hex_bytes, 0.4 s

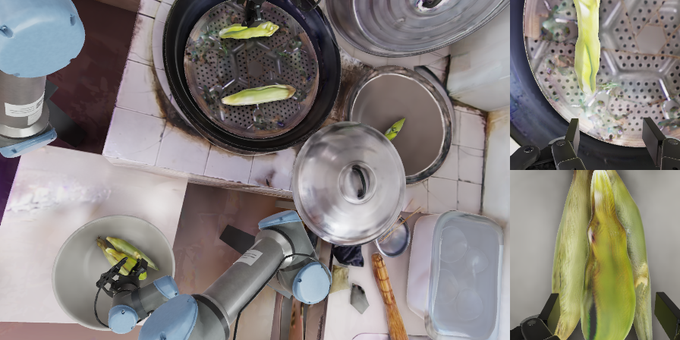R -58 1271 -288, 1 97 23, 69 -17 70, 83. L 237 827 487, 0 100 0, 22 0 -97, 58. Camera 1030, 31 95 6, 95 -31 0

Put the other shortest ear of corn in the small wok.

7F880287D8008008000EA80080080080080080057A
